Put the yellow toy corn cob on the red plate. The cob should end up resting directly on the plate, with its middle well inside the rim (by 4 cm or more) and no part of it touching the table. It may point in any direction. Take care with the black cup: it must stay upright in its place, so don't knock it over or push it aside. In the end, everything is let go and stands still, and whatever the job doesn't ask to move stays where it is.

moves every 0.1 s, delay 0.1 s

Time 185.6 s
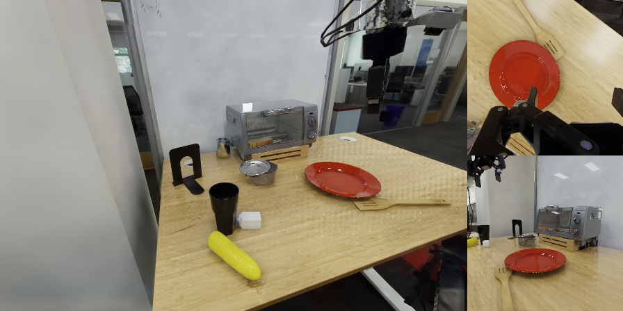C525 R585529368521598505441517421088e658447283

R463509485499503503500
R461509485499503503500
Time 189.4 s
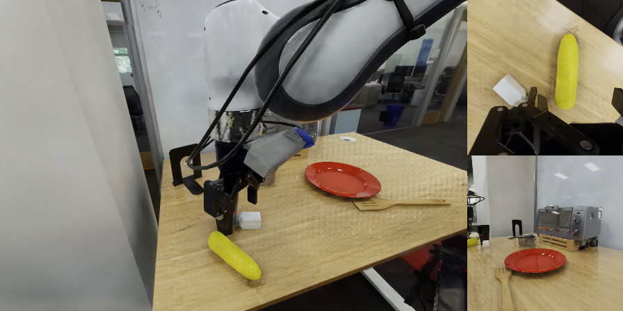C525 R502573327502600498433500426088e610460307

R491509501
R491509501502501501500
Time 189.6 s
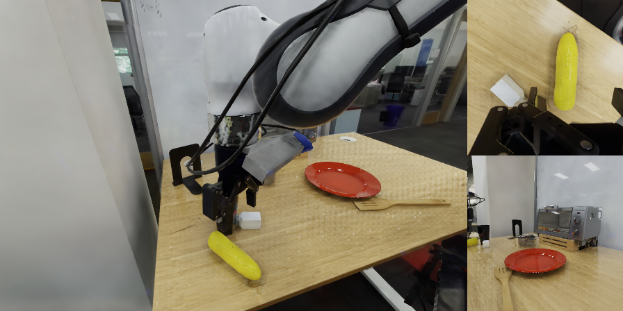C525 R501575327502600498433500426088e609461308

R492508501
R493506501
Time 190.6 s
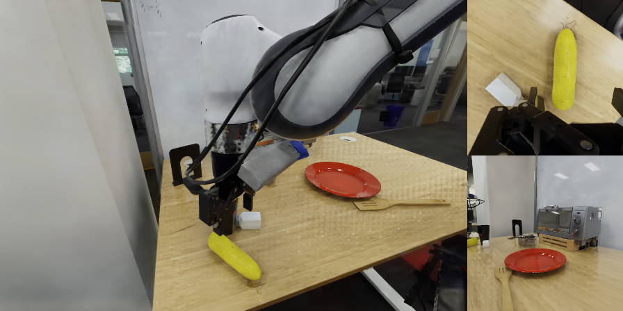C525 R499577327501600500433500426088e607462308

hold
hold
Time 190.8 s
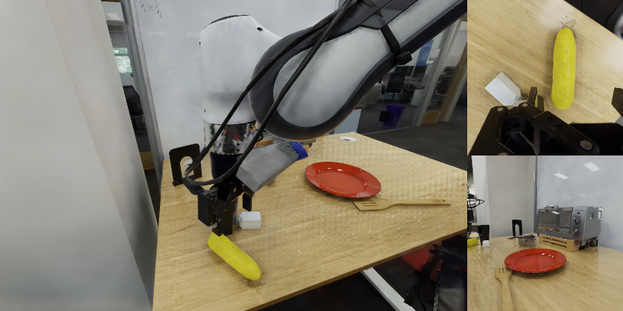C525 R499577327501600500432500426088e607462308

hold
hold
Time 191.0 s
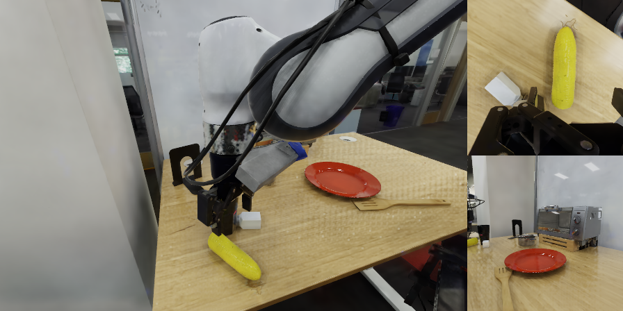C525 R499577327501600500432500426088e606463308

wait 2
R502513499
R502528499
R502542499
R503551498
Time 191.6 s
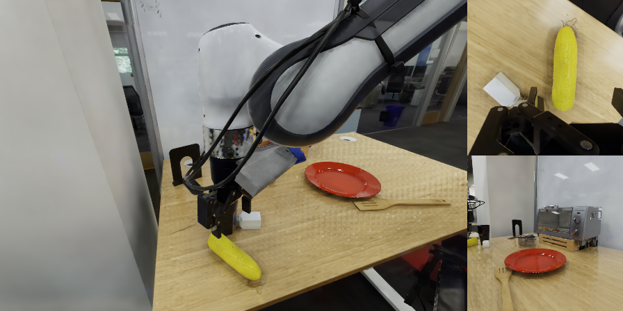C525 R498580327501600500432501426088e605464309

R504550498
R503546498
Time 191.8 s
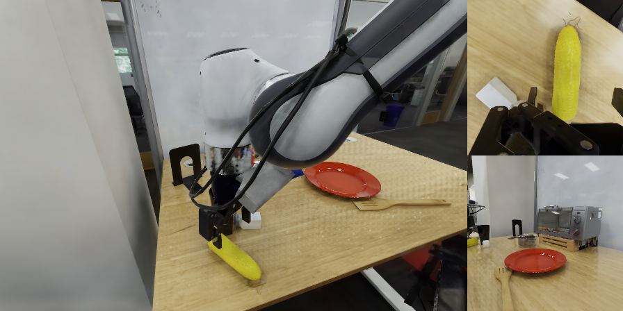C525 R498588327501600500433501426088e603466310

R503541499500499501500
R503532499
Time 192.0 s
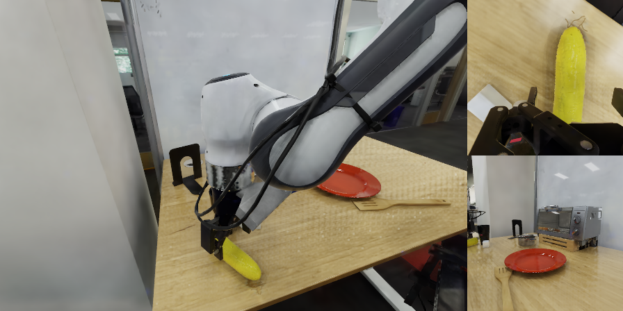C525 R498597327501600500433501426088e599470311

R503524499
R503514499500500501460
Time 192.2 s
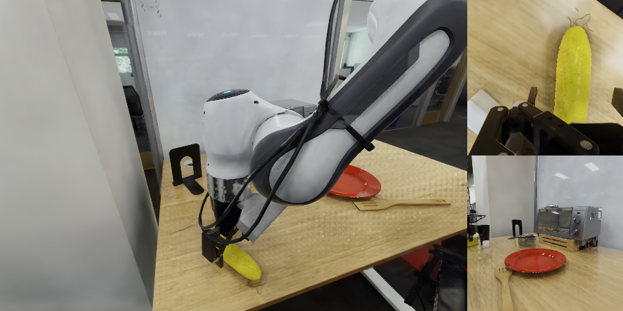C525 R498601327501600500433500426088e597472312

R503506499500500501460
R503501499500500501460
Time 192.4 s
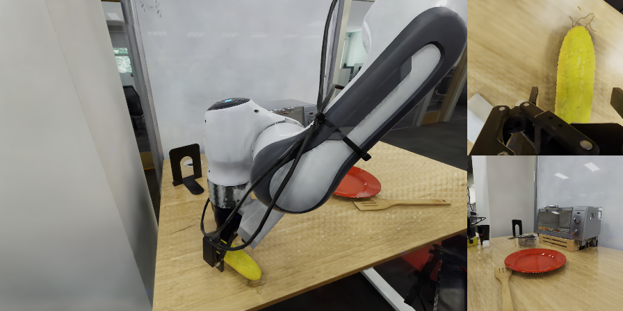C525 R498603327501600500433500425080e597472312

R504499499500500500460
R504499499500501500460
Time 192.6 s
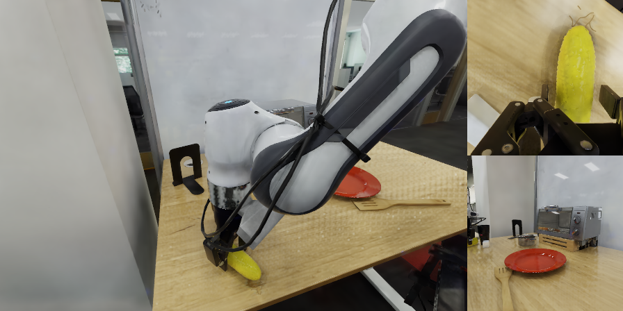C525 R498603327500600500433500425053e597472312

R504499499500501500460
R504499499500500500460
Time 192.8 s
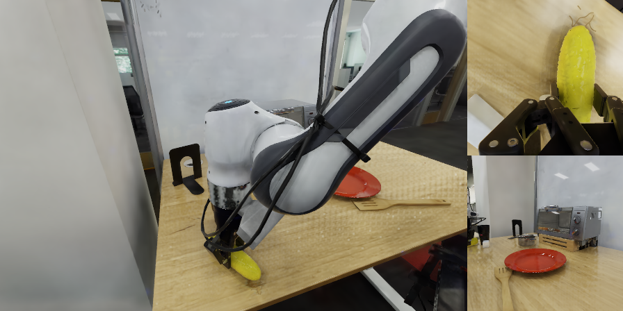C525 R498603327500600500433500426038e597472312

R504499499500500500467
R504499499500500500467
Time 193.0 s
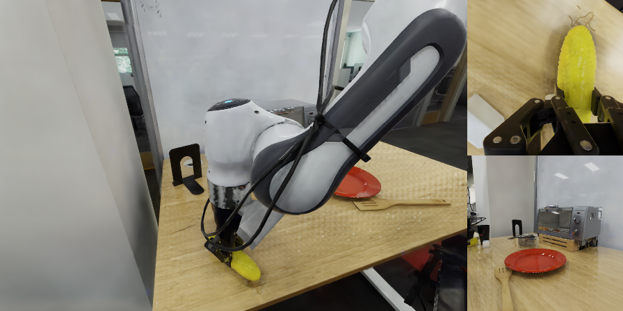C525 R498603327500600500433500426032e597472312

R504499499500500500467
R504499499
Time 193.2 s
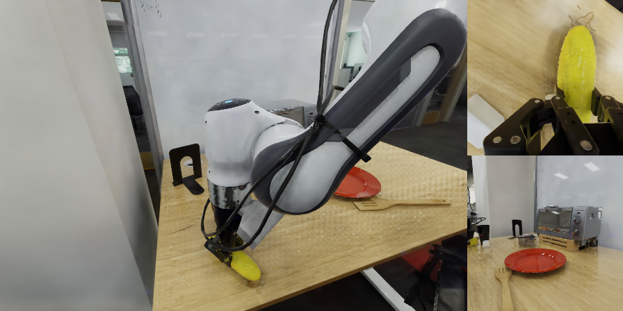C525 R498603327500600500433500426032e597472312

R504499499
R504499500
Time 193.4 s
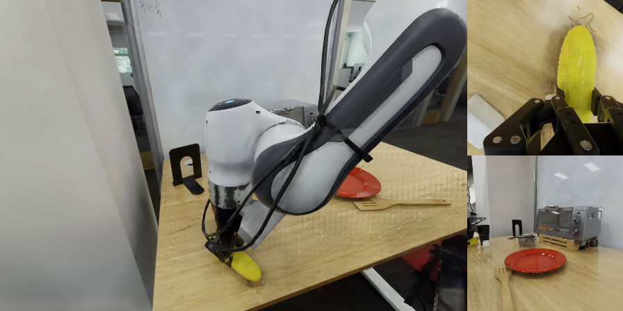C525 R499603326500600500433500426032e597472312

R502499500
R503488499
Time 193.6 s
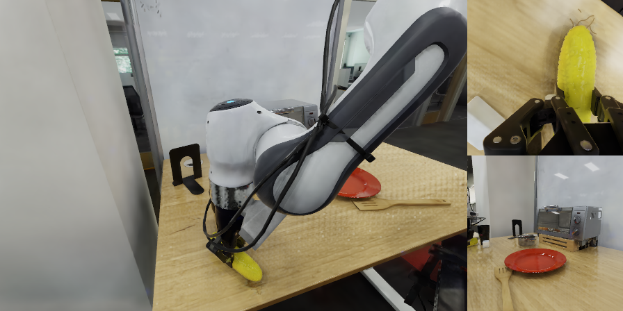C525 R499603326500600500433500426032e597472312

R503476498
R509455493
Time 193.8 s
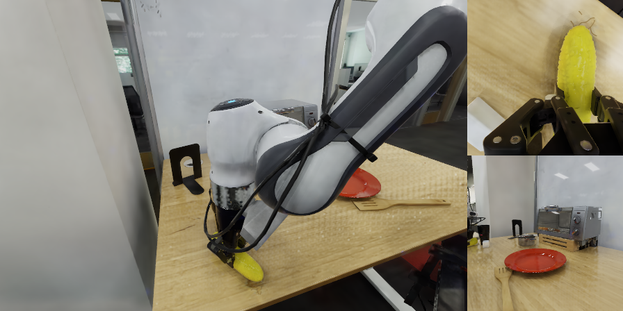C525 R500602326500600500433500426032e598471312

R516437487
R523424482
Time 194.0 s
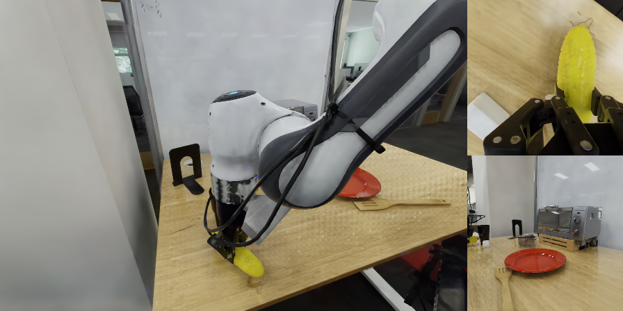C525 R500598326500600501433500425032e600468311

R527418480
R526420484
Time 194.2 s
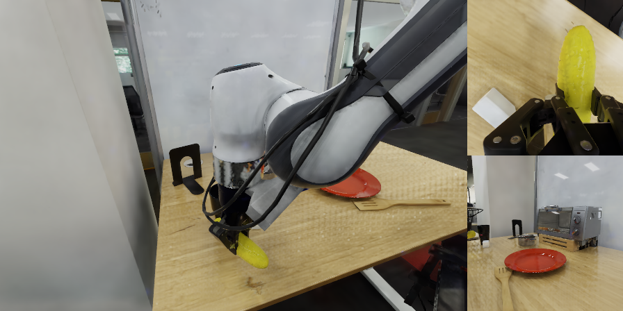C525 R503584323500600501433501426032e607462307

R524424488
R517448493
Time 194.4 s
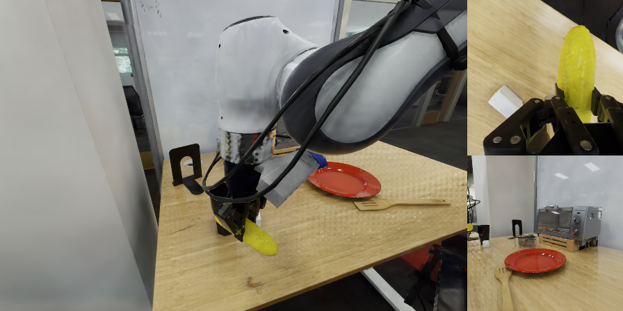C525 R506573322500600502432501427032e614457303

R510471495497498499490
R505489496497497499490
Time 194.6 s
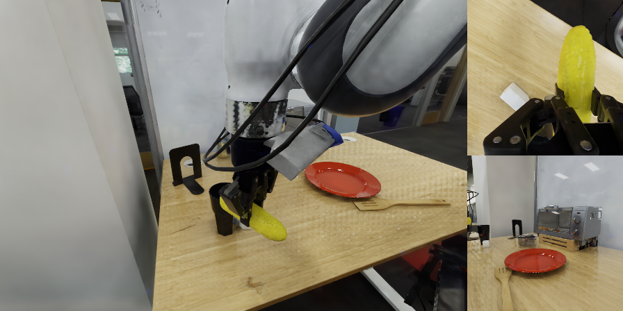C525 R509565321499600503431502428032e618454301

R501499496496497499490
R499500496496497499490
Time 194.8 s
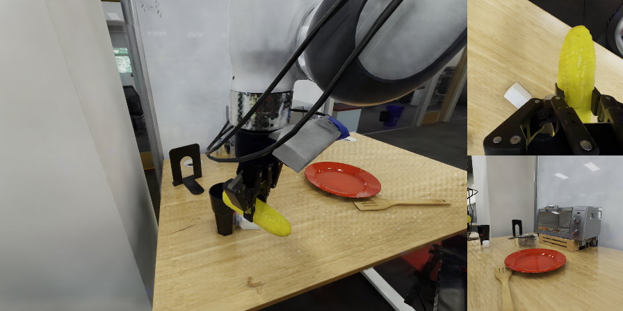C525 R510565321500600503431502428032e619454301

R497498496496497500490
R496497497497497500490
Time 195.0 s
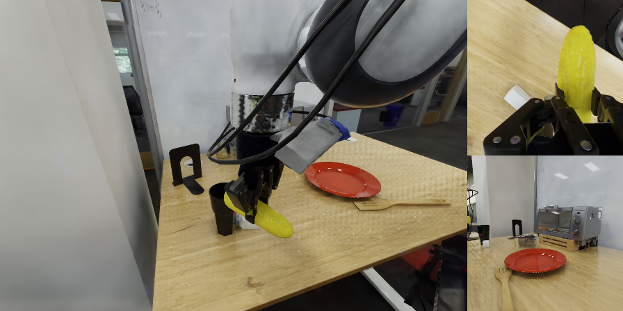C525 R510566321500600502432502427032e619454301

R496497498
R496497499
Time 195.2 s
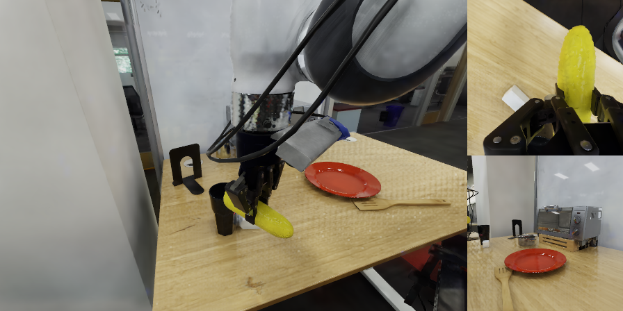C525 R510566321500600500433500426032e620454301

R496498499
R496499500
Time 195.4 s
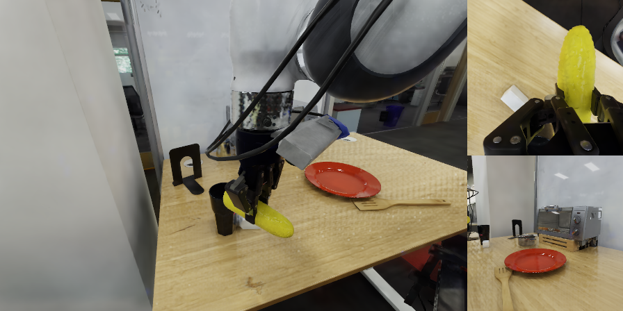C525 R510565320500600500433500425032e620454301

R497500500
R498502500
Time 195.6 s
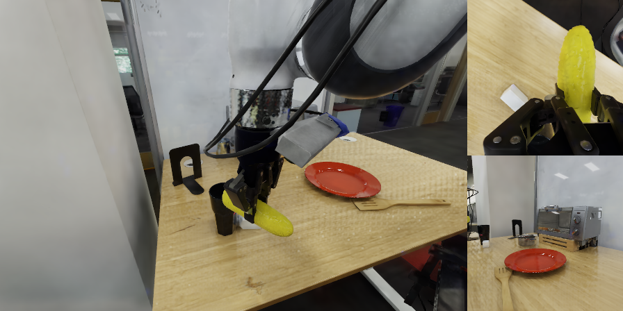C525 R509565320500600500433500425032e619454301

R498502500
R499502500
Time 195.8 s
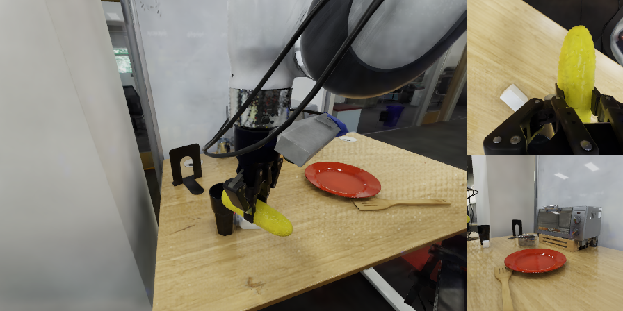C525 R509565320500600500433500425032e619454301

hold
hold
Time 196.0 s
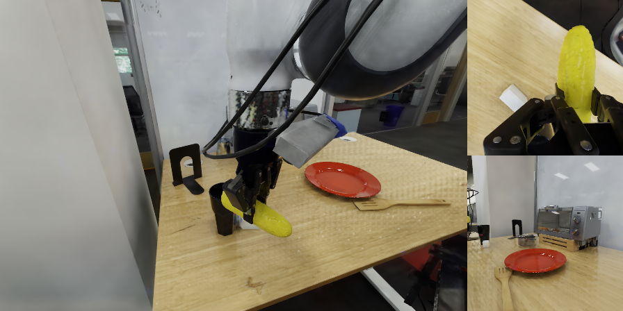C525 R509565320500600500433500425032e619454301

hold
hold
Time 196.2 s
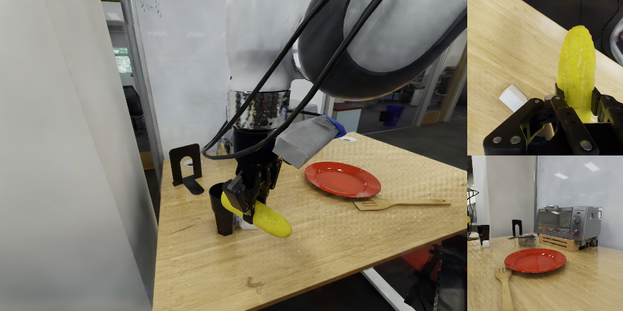C525 R509565320500600499433500425033e619454302

R510500510
R521500520
R532500529
R541499534
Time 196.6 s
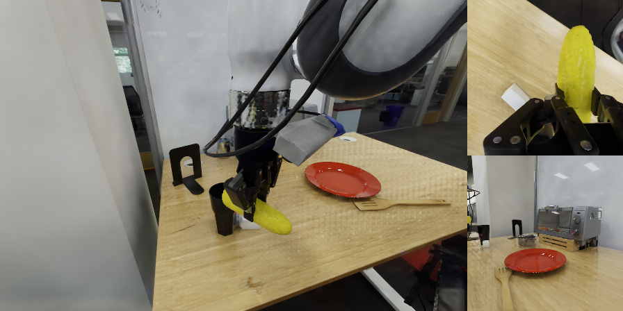C525 R510566323501600499433500425033e619454302

R545497534
R537496524
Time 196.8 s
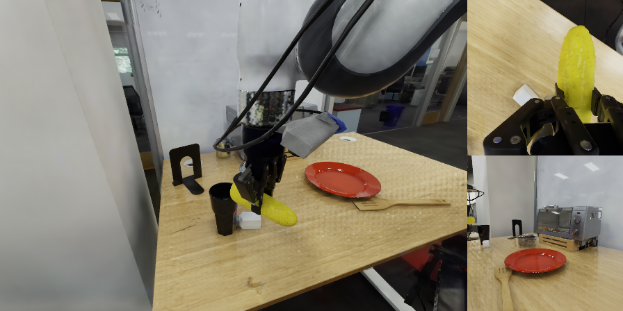C525 R516566330502600498433500426033e622453302

R537496522
R538497523
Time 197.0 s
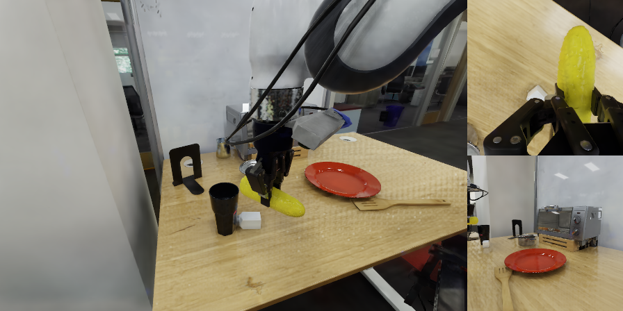C525 R520566333502600498433500426033e624452302

R541498528502500503490
R535498523502500503490
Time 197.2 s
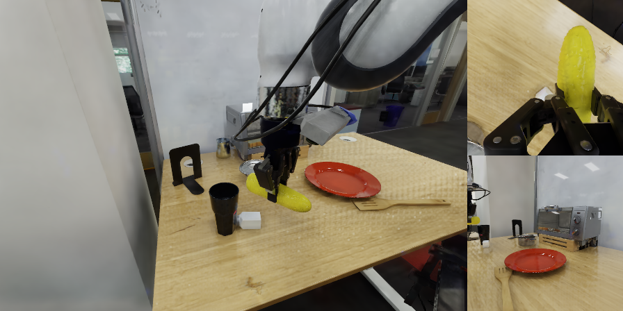C525 R524566337503600498433501426033e626451302

R536498524502500503490
R537498524501500503490
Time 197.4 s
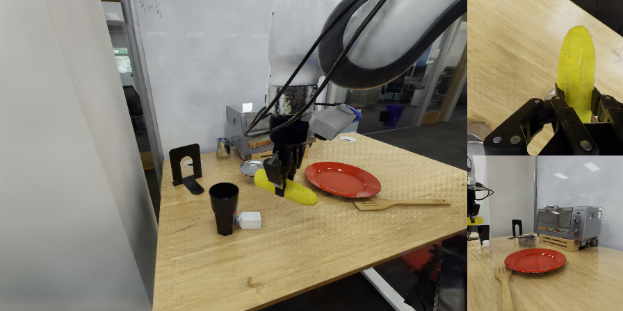C525 R529566342503600498433501426032e629450301

R540499528501500503490
R533499522502500503490
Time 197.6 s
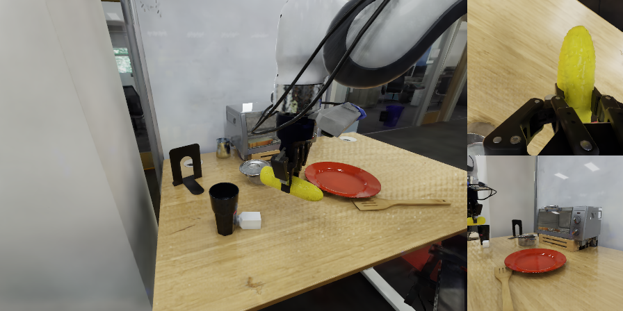C525 R533566345503600498433500426032e631450301

R534499523502500503490
R535499524502500503490
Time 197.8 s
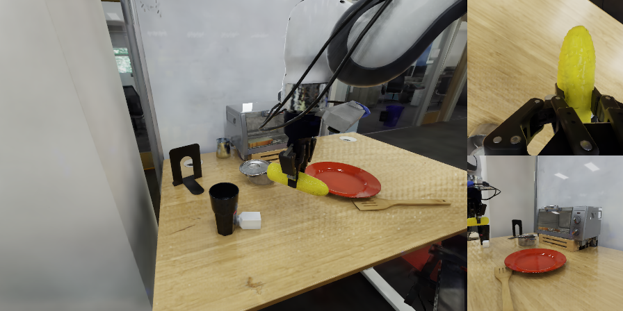C525 R538566350503600498433500426032e633449300

R539500527502500503490
R532499522502500503490
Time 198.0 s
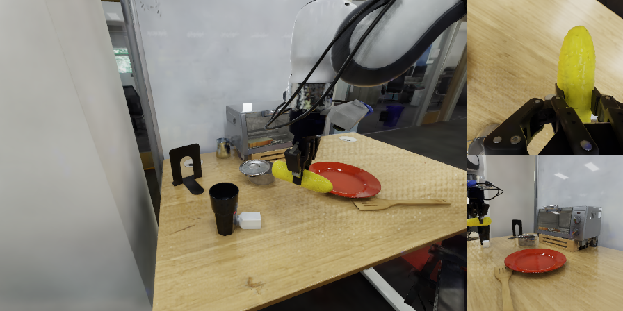C525 R542566353503600498433500426032e634449300

R533500522502500503490
R534500523502500503490
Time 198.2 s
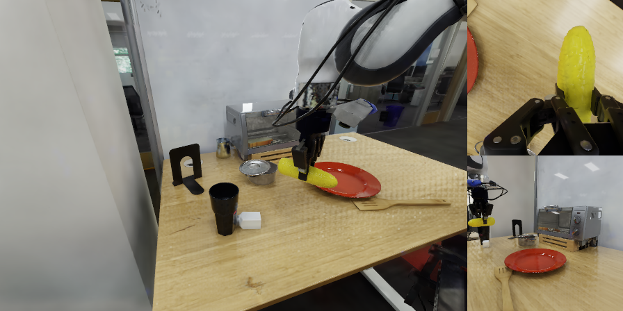C525 R547566358503600498433500426032e636449300

R538501527502500503490
R532500521502500503490
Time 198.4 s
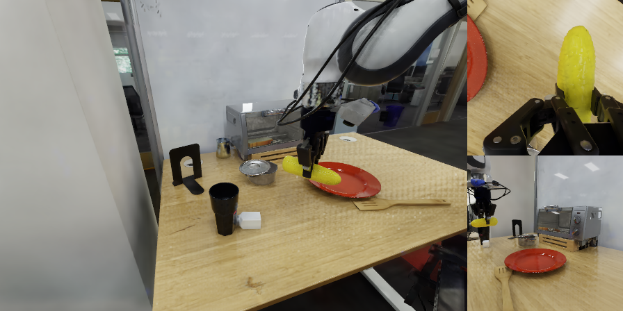C525 R550567361503600498433501426032e637448300

R532501522502500503490
R533501523502500503490
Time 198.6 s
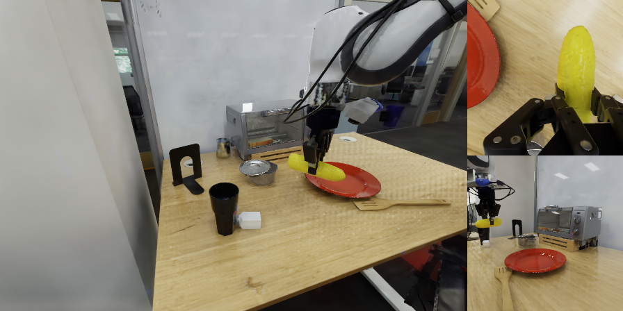C525 R555567365503600498433500426032e638448300

R537502526502500503490
R531501521502500503490
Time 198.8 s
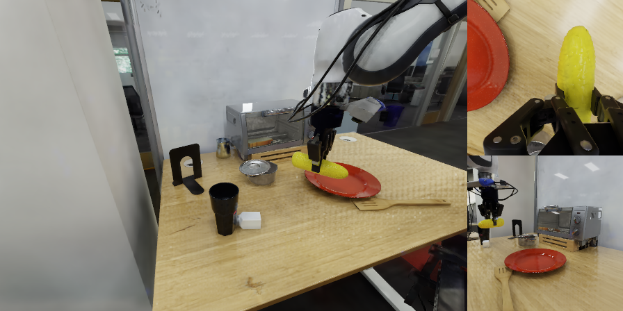C525 R560568370503600498433500426032e639448301

R531502522502500503490
R532503523502499503490
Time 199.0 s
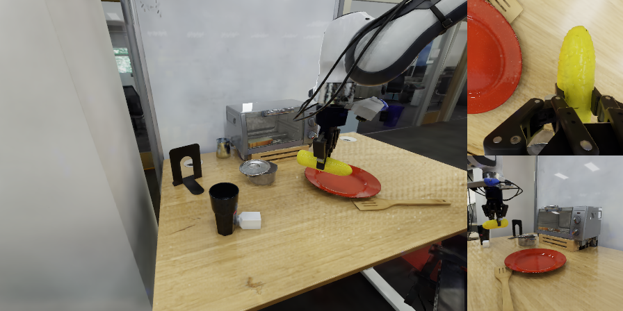C525 R564568373503600498433500426032e640448301

R536505526502499503490
R529504520502500503490
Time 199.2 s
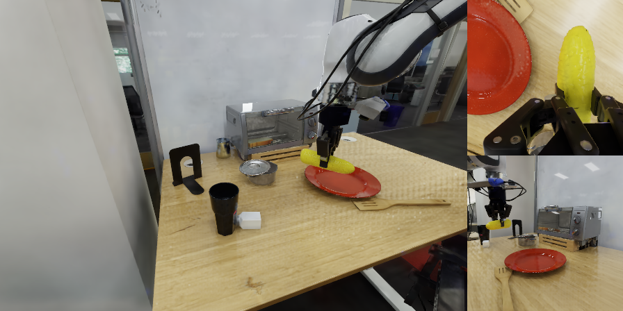C525 R568568377502600498433500426032e641448302

R530506521502500502490
R530507522502500502490
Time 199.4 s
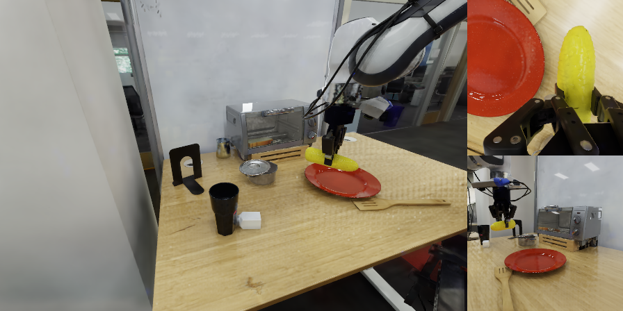C525 R573569381502600498433500426032e641448302

R533509527502500502490
R527509522502500502490
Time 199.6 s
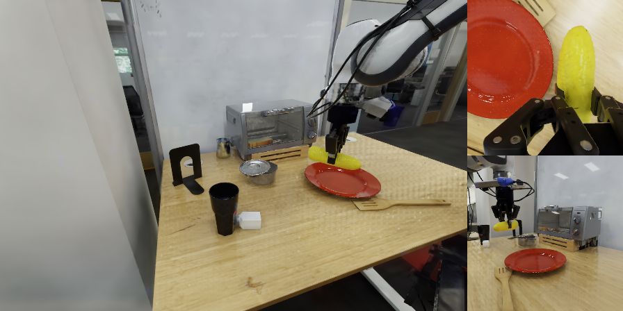C525 R577569384502600498433500426032e642448303

R528513524
R528516525
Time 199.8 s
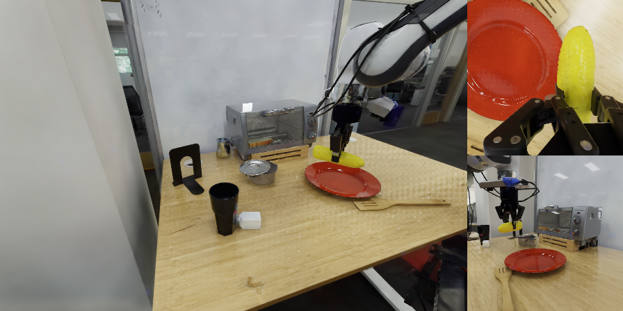C525 R581570388502600498433500426032e642448304

R531518529
R524515523
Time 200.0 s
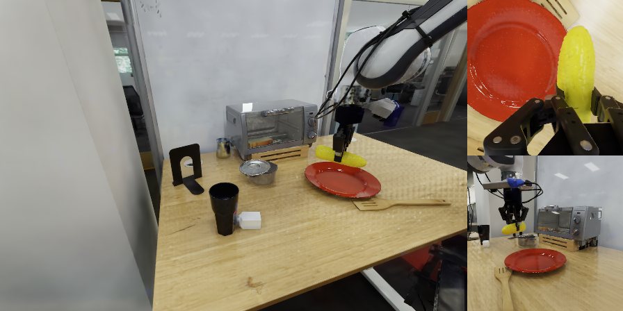C525 R586572392502600498433500426032e642448305

R524518524
R523521525
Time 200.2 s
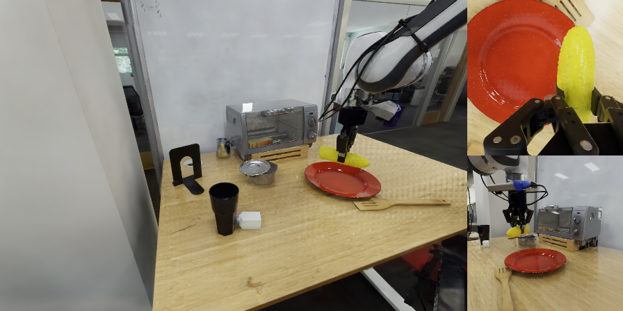C525 R591575396502600498433500426032e642449308

R526525529
R520521525
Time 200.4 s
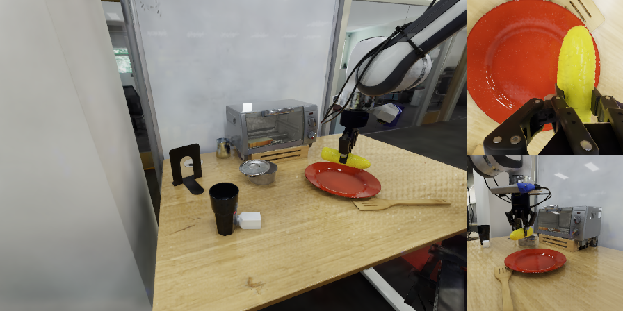C525 R594577398501600498433499426032e641450309

R518526524
R515531522
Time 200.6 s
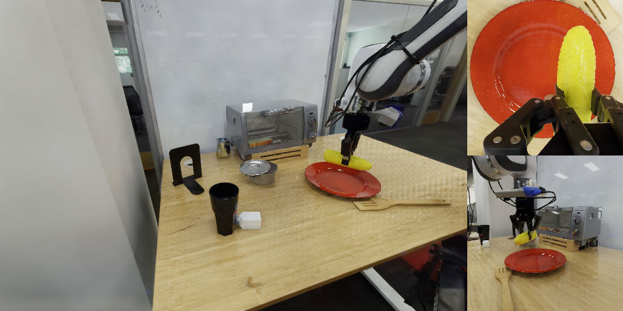C525 R598581402501600498433499426032e640451313

R515534521
R513531519
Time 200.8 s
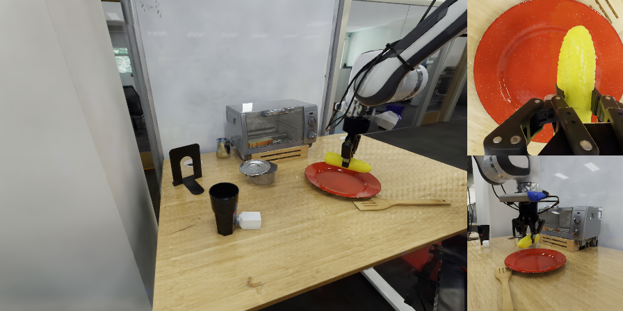C525 R600585404501600498433499426032e639452315

R510529515
R505525512
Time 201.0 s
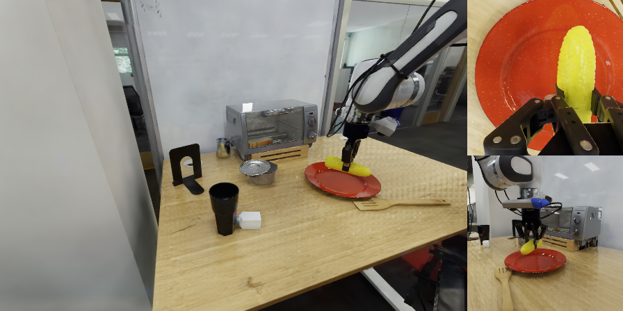C525 R602590405501600497433499426032e637453319

R503521509
R502518508
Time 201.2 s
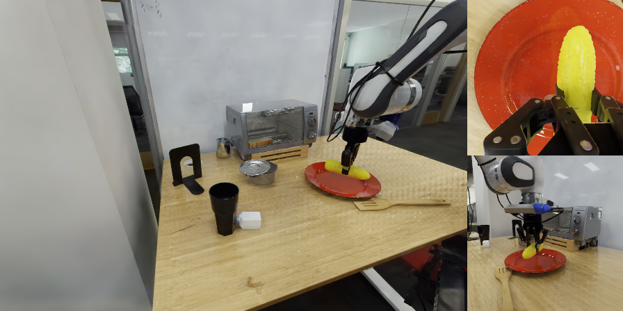C525 R603593406501600497433499426032e636455321

R502515507
R502511507
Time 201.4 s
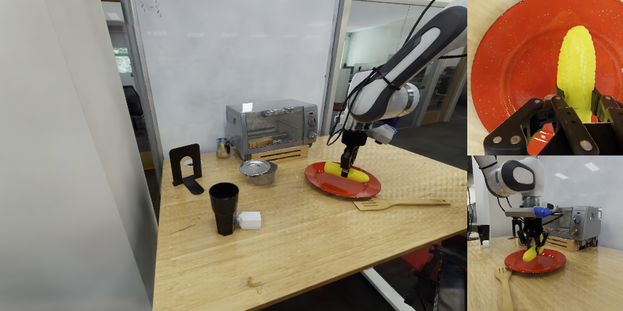C525 R603596407501600497433499426032e635456323

R501509506
R501509506
